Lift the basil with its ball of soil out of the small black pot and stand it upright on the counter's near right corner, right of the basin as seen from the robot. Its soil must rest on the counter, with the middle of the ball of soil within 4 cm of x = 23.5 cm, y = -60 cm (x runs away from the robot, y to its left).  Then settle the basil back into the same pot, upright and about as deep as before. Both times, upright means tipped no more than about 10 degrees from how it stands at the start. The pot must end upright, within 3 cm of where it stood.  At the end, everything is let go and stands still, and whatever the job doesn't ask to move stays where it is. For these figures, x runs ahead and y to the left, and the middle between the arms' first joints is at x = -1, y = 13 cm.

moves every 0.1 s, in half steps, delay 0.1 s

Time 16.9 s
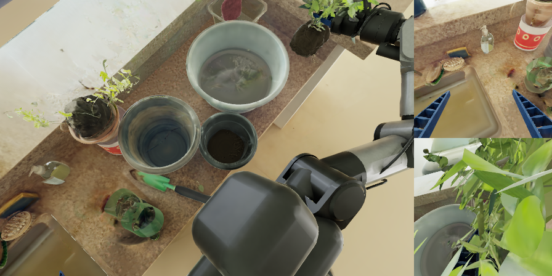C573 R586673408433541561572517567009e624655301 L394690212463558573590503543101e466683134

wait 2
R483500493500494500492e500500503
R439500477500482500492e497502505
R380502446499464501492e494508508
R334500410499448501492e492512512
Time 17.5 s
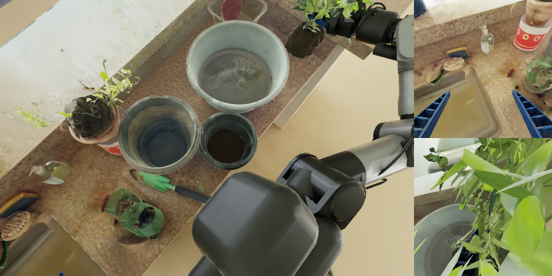C573 R573672403425541552563518576009e624656302 L394690212463558573590503543101e466683134

R310500374500436500492e491514514
R304500337500428500492e489516515
R319502305500424500492e489516515
R345504284500424500492e488516516
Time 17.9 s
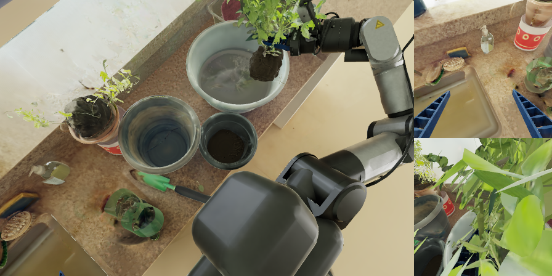C573 R534672371409540510519518597009e622659305 L394690212463558573590503543101e466683134

R383506278499426499492e488516516
R419506288500430497492e488514516
R450506317501440499492e488512513
R476504358500456500492e491510508
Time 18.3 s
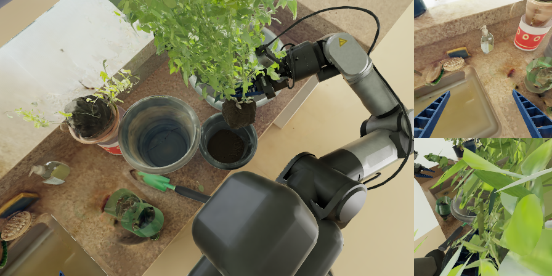C573 R515672328415541466470518594009e619661308 L394690212463558573590503543101e466683134

R491504414500474500492e497506503
R498504467500490500492e499504501
R500504492
R500502497
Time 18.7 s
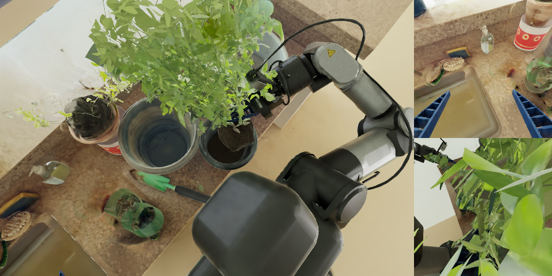C573 R514672318420541457460517590009e619662308 L394690212463558573590503543101e466683134

R501502499
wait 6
R498510504e500502500
R494534511499502501492e499512499
R486566518497504503492e496526496
R481594514e492536494
